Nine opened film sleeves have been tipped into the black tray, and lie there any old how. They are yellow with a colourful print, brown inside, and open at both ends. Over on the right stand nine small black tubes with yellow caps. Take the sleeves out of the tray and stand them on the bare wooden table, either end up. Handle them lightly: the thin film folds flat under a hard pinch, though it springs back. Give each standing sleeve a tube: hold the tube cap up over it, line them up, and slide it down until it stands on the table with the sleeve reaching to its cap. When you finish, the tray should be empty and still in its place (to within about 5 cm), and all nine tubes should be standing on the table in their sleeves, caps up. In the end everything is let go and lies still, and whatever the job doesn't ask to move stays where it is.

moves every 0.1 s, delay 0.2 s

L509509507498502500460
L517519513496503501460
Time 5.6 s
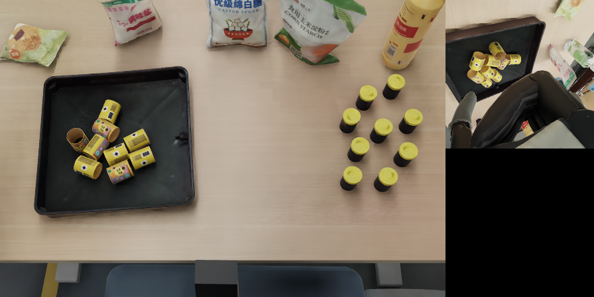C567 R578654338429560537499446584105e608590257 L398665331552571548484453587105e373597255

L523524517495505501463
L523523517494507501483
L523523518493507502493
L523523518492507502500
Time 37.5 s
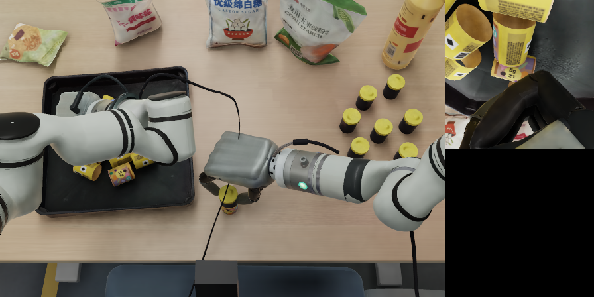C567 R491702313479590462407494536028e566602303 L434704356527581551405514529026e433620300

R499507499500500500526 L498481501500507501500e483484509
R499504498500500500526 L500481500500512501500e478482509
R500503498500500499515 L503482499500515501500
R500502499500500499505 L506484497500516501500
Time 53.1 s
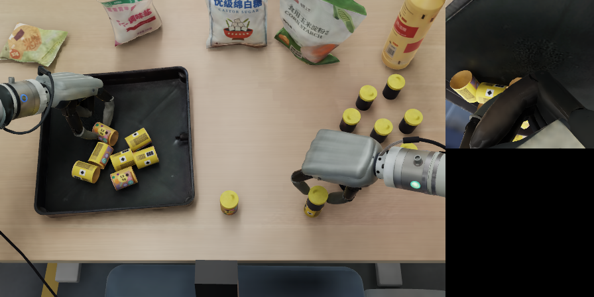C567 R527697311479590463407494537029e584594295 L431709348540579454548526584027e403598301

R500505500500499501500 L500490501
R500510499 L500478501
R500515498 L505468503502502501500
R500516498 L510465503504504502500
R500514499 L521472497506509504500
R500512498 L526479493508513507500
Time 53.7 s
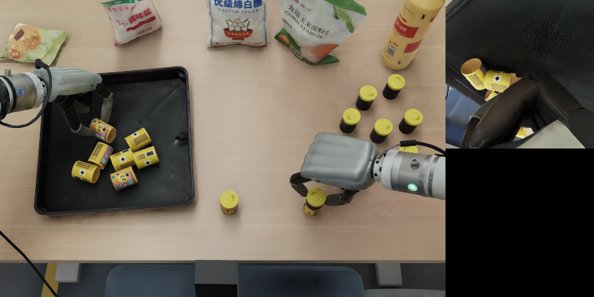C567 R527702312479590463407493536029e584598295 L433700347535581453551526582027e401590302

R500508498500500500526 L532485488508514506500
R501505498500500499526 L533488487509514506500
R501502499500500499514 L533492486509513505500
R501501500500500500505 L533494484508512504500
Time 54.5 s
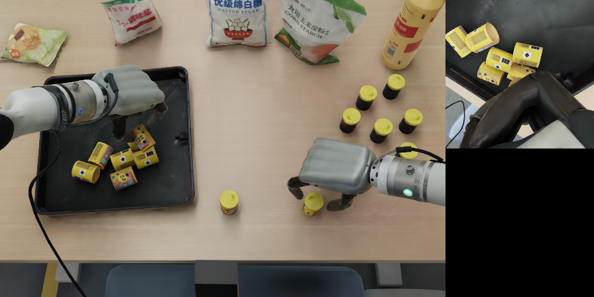C567 R527705311479591463407493536042e583601294 L455693338500595470576519562027e402581303

R508487506499502500500 L535496485512514503500
R514489511499504500500 L534496484512514502500
R518494513498506499500 L534496484512514502500
R517497513497509500500 L533497485512514502500
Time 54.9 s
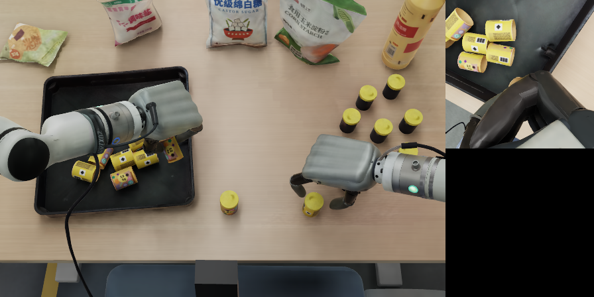C567 R530701313478590462408493539043e584597294 L470692331489599490588514545027e414583308

R517499512497510500500 L533497484512514500500
R516500511497511501500 L532497484512514500500
R513500510497511501500 L532498484513514500500
R512500509497511501500 L533499484513514499500
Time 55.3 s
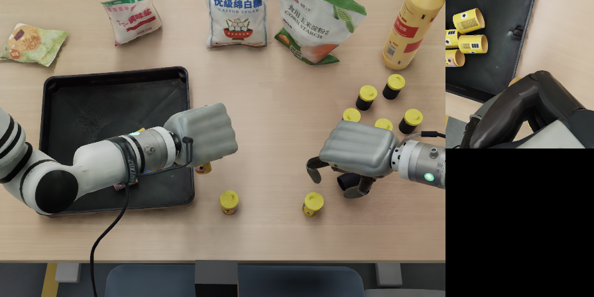C567 R535700317472588461414495551043e586596293 L482691326486598511596511527027e423588311

R510500507497511501500 L532501484513514498500
R510500506497511501500 L532503486513514498500
R508500505497511502500 L528506487513514497500
R508500506497511502500 L525508488513514497500
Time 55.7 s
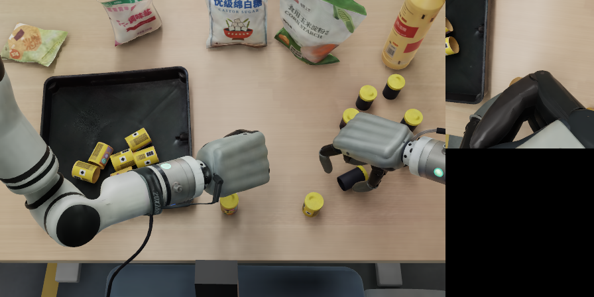C567 R539700320466586462422496562043e588596291 L494691320490595530599507511027e429596310

R507500504496511502500 L518511492513513496500
R506499504496511502500 L514511494513513495500
R506499504497511502500 L509511497511511496500
R506500504497511502500 L507510498509509496500
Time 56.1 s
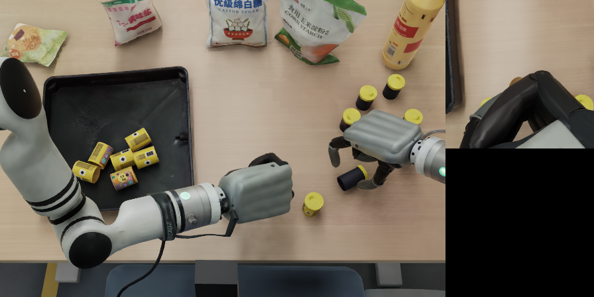C567 R542700322458583464432497573043e590595289 L503694316503588548600502491027e434605308

R506500504497511502500 L506509500505504498500
R506500504498511502500 L505508499
R504500503499507502500 L503504500
R504500502498506501500 L503503501
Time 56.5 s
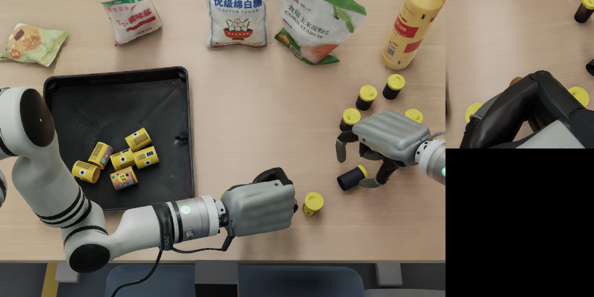C567 R544700323450580467444499583043e592595287 L506698314511582556598500480027e436612305

R504500503498506501500 L503504501
R504500502499506502500 L503504500
R504500502499504501500 L503504500
R503500503 L504505501e494507496
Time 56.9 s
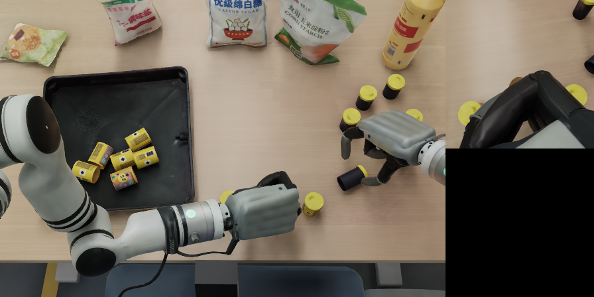C567 R545700324445578471452499588043e593596286 L508701313511582556598501480027e436615303

R503499503500502501500 L504505501e493507496
R502499503 L501502502
L500499502
L500499502
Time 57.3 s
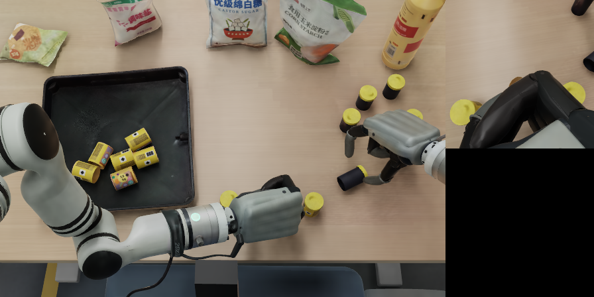C567 R546700325444578471454500589043e593596285 L509702313511582556598500480027e435617302

L500499502
L500499502
L500499502
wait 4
R500511498500501499500 L500506501
R500522496 L500513501
R499526495500501499500 L500515498
R499524497 L501513497
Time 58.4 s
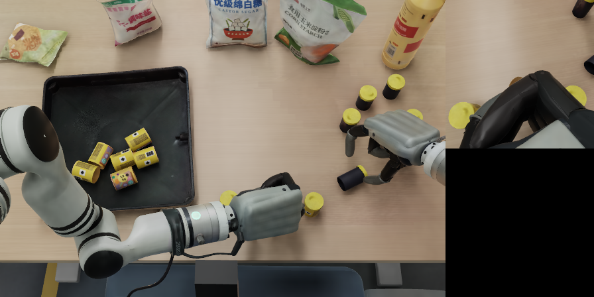C567 R546704325444578473456499590043e593599285 L509704314511582556598500481027e435618301

R499517499 L500509494
R499511499 L499506492e491508494
R500506499500500499471 L498505490e489508494
R500504498499500500471 L497504492
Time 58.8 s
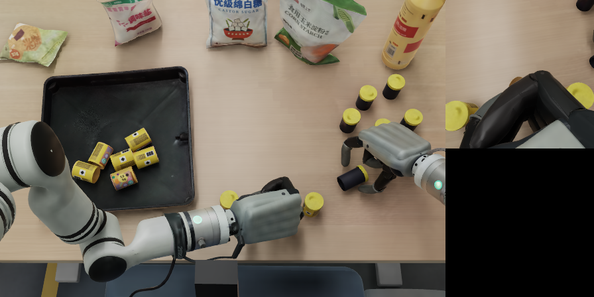C567 R546711325444579474456499590043e591606283 L509707312511582556598500481027e435621299

R500502499499500500486 L498504496500500500525
L500503496500501500525
R500501498 L500502498500501500514
R500501498 L500501498
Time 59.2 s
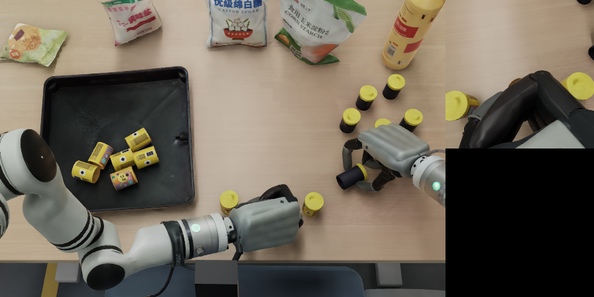C567 R546712325444579474457499590026e591607283 L509708311511582556598500481038e433623297

R500498498500500500507
R500495498 L500500498
R500493500 L500488499e489493505
R501492502 L500477499e485486510
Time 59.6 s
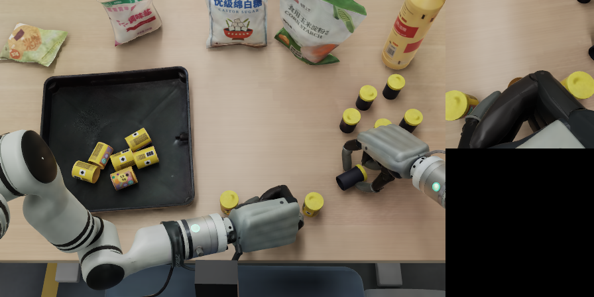C567 R546711324445579473456500590025e591607283 L509709311512582556598499481044e432623298

R500491502502497496500 L490473504499495500500
R500491502504495493500 L481476506499491500500
R499491502506494490500 L472483508498486500500
R501492501507493487500 L467490509497483499500
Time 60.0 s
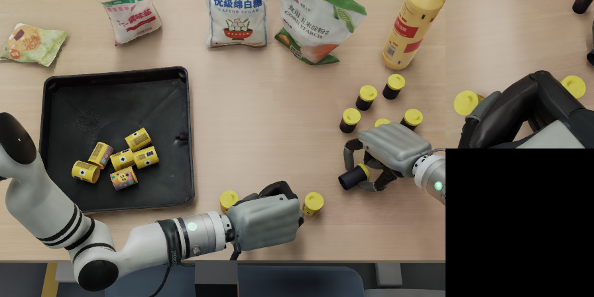C567 R546708324450582473453500588025e592603284 L506699311509582557599500485044e426619299

R500491501508493487500 L465496509496481499500
R501490502509493487500 L464499509497481499500
R500491502509493488500 L464500508496482499500
R501491502510492488500 L463501509496482499500
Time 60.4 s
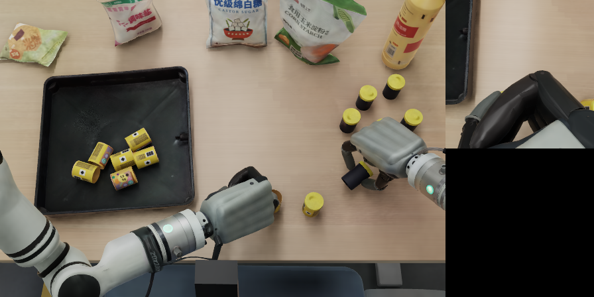C567 R547706323471594479443501582025e592600285 L493697314496584554599499510044e417620297

R502492500510492488500 L463501509496482498500e476506484
R502493499510492488500 L463501509496482498500e476505483
R502493499508495491500 L464500509496483497500
R502493498505497495500 L464500510495483496500
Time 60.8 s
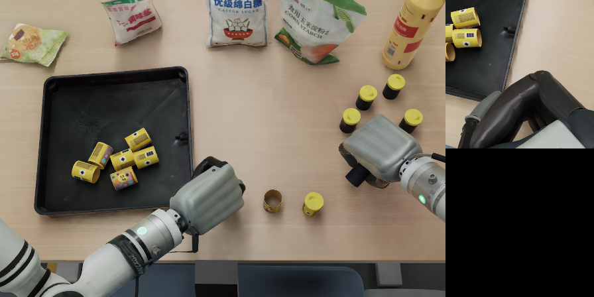C567 R548703324492599492433500574025e592600285 L478697317485587547594497534044e409623291

R502496499503499498500 L463500510495483496500
R501498500 L463500510495483496500
L463500509495483494500
L463500510495484494500
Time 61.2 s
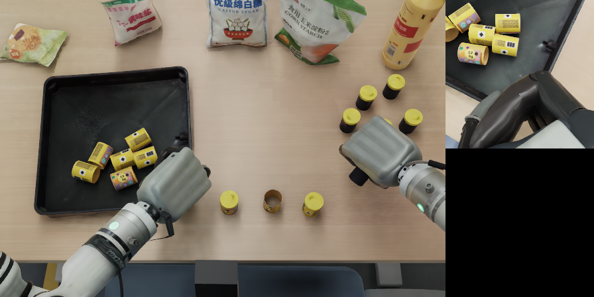C567 R549701323496600496431500572025e593600285 L466697319482591538585495553044e403623286

L462500510495485493500
L462499510495485492500
L462499510495486492500
L462500510495487491500
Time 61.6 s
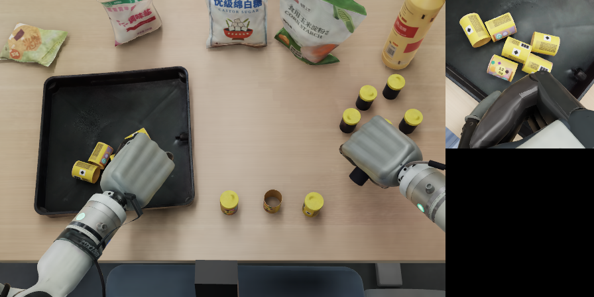C567 R549701323496600497431500572025e593600285 L450698323486596525569491572044e395619282

L465500509495488489500
L468500509496489489500
L473500507496491488500
L477500506496492487500
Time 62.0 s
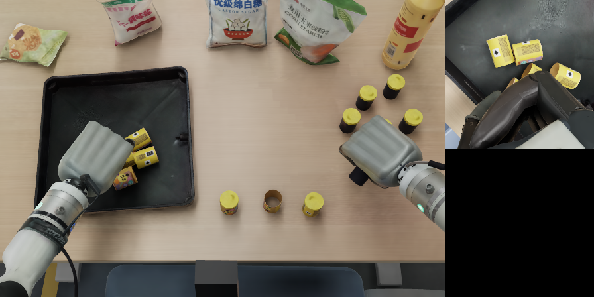C567 R549701323496600497431500572025e593600285 L438698326499599516552487584044e388614279

L480500506497493487500
L482500505497494487500
L485500504497496486500
L486500504498498485500
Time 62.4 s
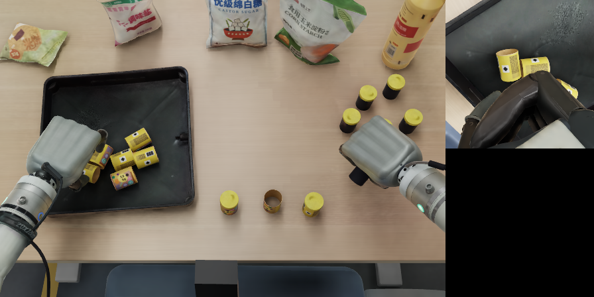C567 R548701323496600497431500572025e593600285 L431698327520597511539481590044e384610276

L489501502499499493500
L489502501499500495500
L493500501499500489500
L489502502499500492500
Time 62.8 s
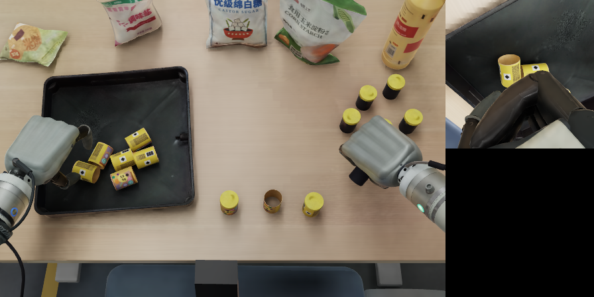C567 R548701323496600497431500572025e593600285 L429698328537592510533477591044e382608274

L490502501500501495500
L493501501500501495500
L492501501500501497500
L496500501
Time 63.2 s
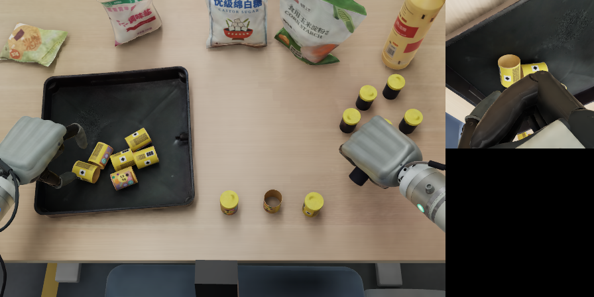C567 R548701323496600497431500572025e593600285 L425698329546588509531474592044e382609273

hold
hold
hold
R501502499502498497500
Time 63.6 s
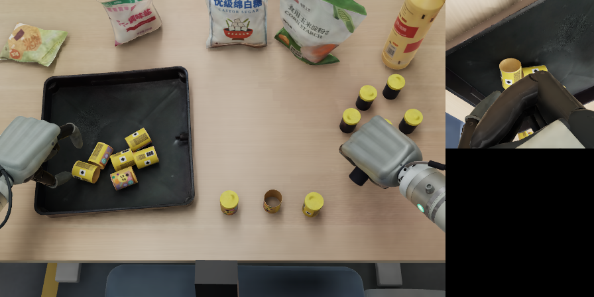C567 R548701323496600497431500572025e593601284 L424698329547588509531474591044e382609273

R502503499505497494500
R503504499509497491500
R503504499512496489500
R502505498512496489500
R502505499512496489500
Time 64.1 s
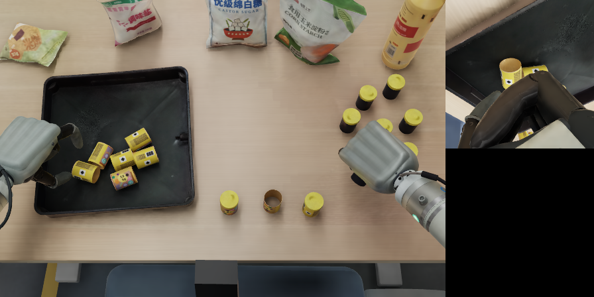C567 R549702323507600507427500569025e592605283 L424698329547588509531474591044e382609273

R502504499513496489500
R502504498513495489500
R502504498513495490500
R502505499513495490500
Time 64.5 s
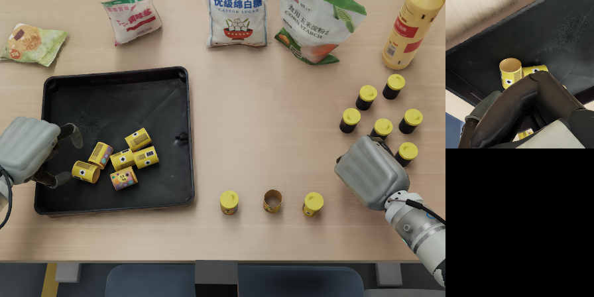C567 R550704323522594526423501563025e590615278 L424698329547588509531474591044e382609273

R502505498514495490500
R501504498514495490500
R501504498514495490500
R500505499515495490500
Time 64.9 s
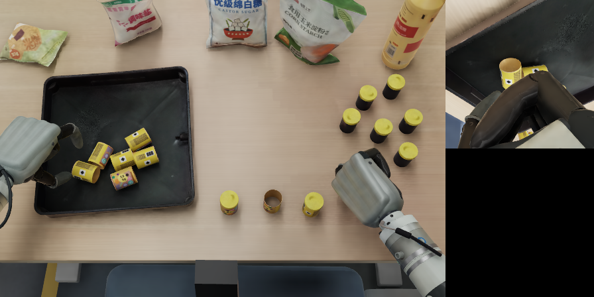C567 R551706322534581548418501557025e585627270 L424698329547588509531474591044e382609273

R500505499512496492500
R499505499509497495500
R501504500505499497500
R500504499
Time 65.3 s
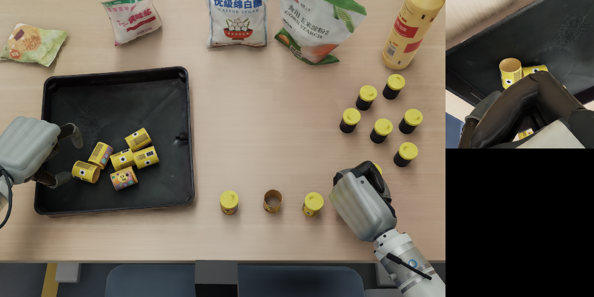C567 R552708322539567564415500552025e579635263 L424698329547588509531474591044e382609273

R500504500
R501505500
R500504500
hold
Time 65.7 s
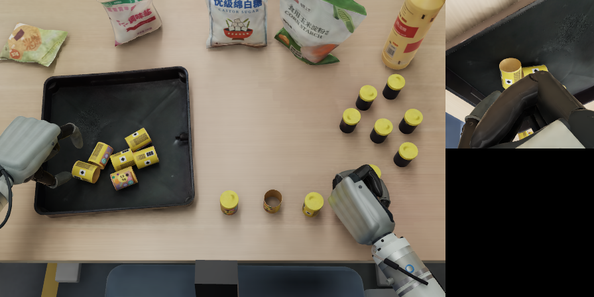C567 R552709322540565565415500552025e576638260 L424698329547588509531474591044e382609273

R501501500500500500530
R501500500500500500530
R501500500500500500517
R501500501500500500506
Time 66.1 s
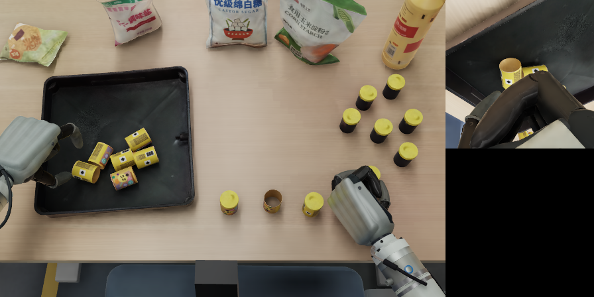C567 R552710322540565565415500552042e575638259 L424698329547588509531474591044e382609273

hold
hold
hold
hold
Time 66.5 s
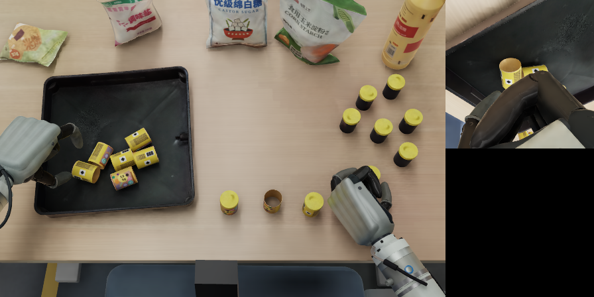C567 R552710322540565565415500552044e577637261 L424698329547588509531474591044e382609273

hold
R500499500496500503500
R500498500492500506500
R501496502488500508500
R500496502485500510500e527471521
R501496502484499511500e525469520
R500496501484499511500
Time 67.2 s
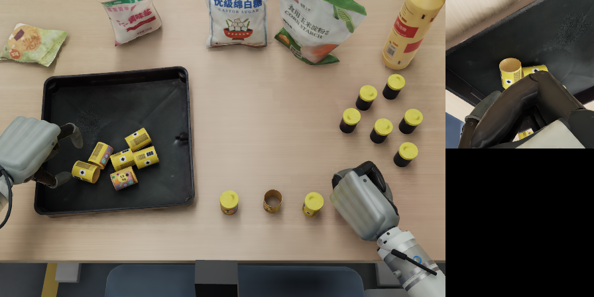C567 R552709322531579552415499552044e583630267 L424698329547588509531474591044e382609273

R500496501485499510500
R500496502484499510500
R501496501484499510500
R501496501485499510500
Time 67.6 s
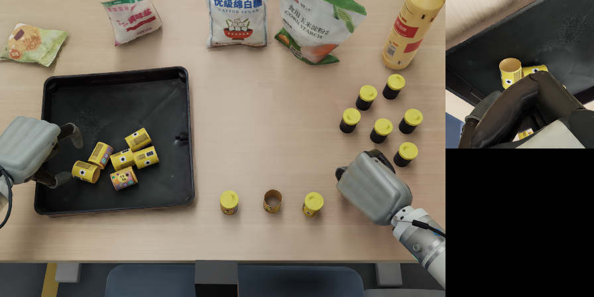C567 R551708322516594531415497552044e590618275 L424698329547588509531474591044e382609273

R501497500485499510500
R500497501484498510500
R500497501484498510500
R501497501485497509500
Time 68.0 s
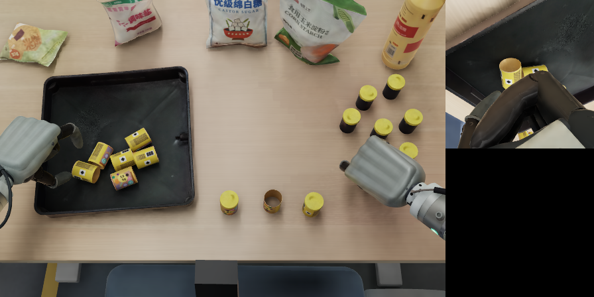C567 R551707322500600508415496553044e591607283 L424698329547588509531474591044e382609273

R501497500486497509500
R501497500486497510500
R501497500485498510500
R500497501485497510500
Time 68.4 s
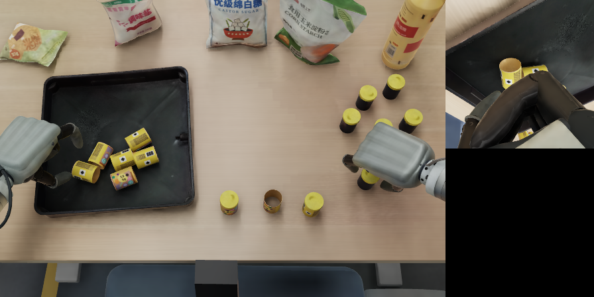C567 R552705322484597484415494553044e589602288 L424698329547588509531474591044e382609273

R498498500489497508500
R499499499494497505500
R498500497497498502500
R499500498
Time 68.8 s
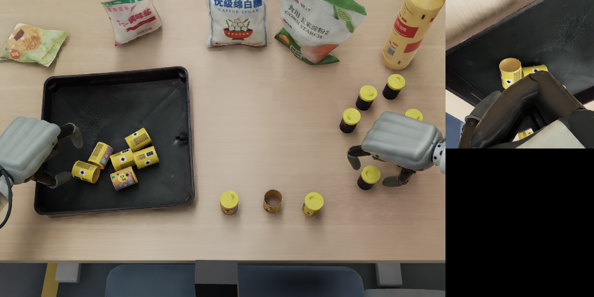C567 R552704323473591468415494552044e587603290 L424698329547588509531474591045e382609273

R499500497
hold
hold
hold
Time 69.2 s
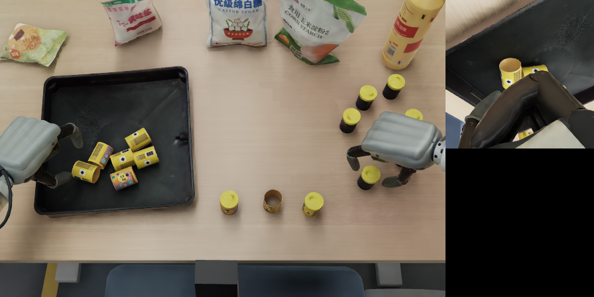C567 R552704322474591467414494551044e586604290 L424698329547588509531474591045e382609273

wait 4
R500502502
R500504504
R499504503499500500474
R500503500499501500474
R500502500500500500487
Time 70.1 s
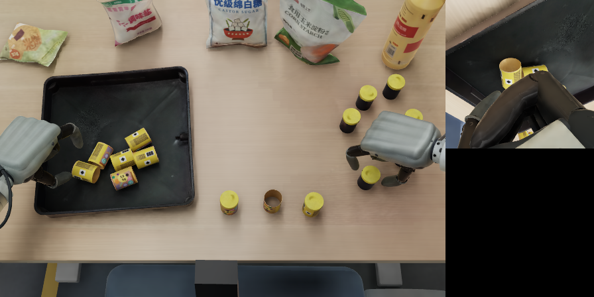C567 R552705323474591467414494551041e586604290 L424698329547588509531474591045e382609273

hold
hold
hold
R501489500
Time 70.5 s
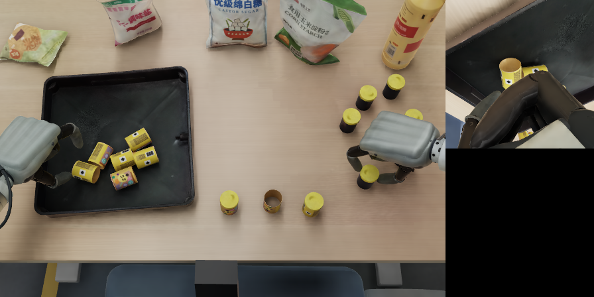C567 R552705323474591467414494551029e586604290 L424698329547588509531474591045e382609273

R500478500
R491471501
R481473498501499500500
R472479496500497501500
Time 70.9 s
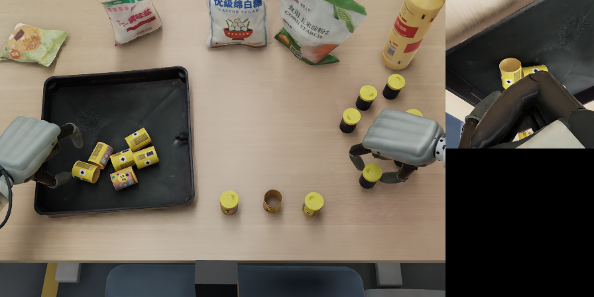C567 R551699322474591466414494551029e586598292 L424698329547588509531474591045e382609273

R468484497500497501500
R466489496501497500500
R465490495501497500500
R468492496500497501500
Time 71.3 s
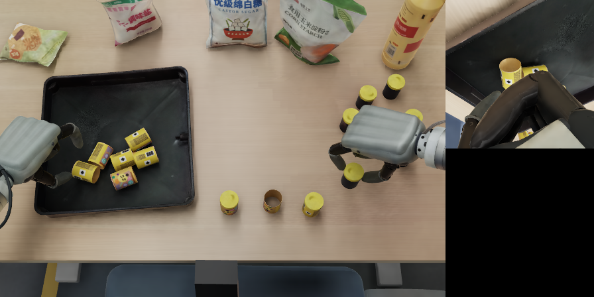C567 R539692319475591465412494547029e583589296 L424698329548588509531474591045e382609273

R471493497500497501500
R476495498500497500500
R478496497500497500500
R483497499501497500500
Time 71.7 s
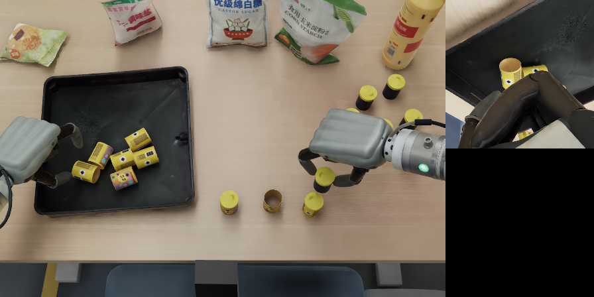C567 R527690316477590464410494544029e580586299 L424698329548588509531474591045e382609273

R485497498500496501500
R488497499500496501500
R488498499501496500500
R493498501
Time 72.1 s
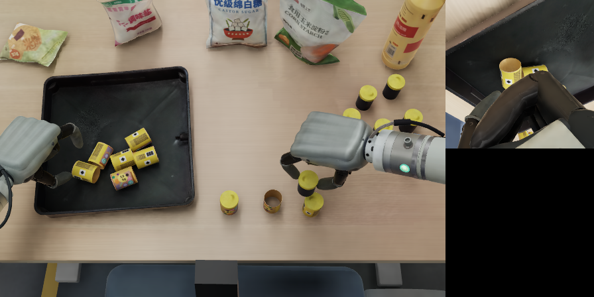C567 R522689315478590463408494539029e577586301 L424698329548588509531474591045e382609273

R493498500
R493499500500499501500
R492499500
R494502501
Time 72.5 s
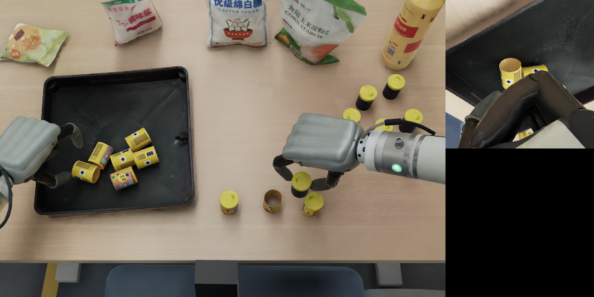C567 R519689314479590462407494537029e576586302 L424698329548588509531474591045e382609273

R495504501
R497504501
R499501502
R500499502
